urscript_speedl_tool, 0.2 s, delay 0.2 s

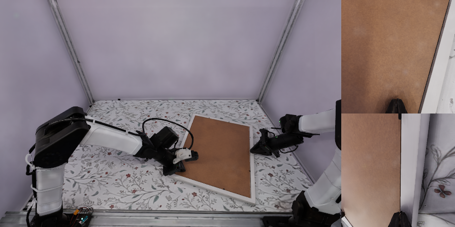R 373 622 476, -59 77 25, 73 63 -24, 0. L 40 623 383, 62 79 2, 0 2 -100, 0. Camera 650, -1 63 77, 100 2 0

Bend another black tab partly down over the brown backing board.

speedl(in_tool([0.002, -0.014, 0.009, 0.02, 0.00, 0.01]), a=5) # right
rq_move(255) # right
speedl(in_tool([0.000, 0.000, 0.000, 0.00, 0.00, 0.00]), a=5) # left
rq_move(255) # left
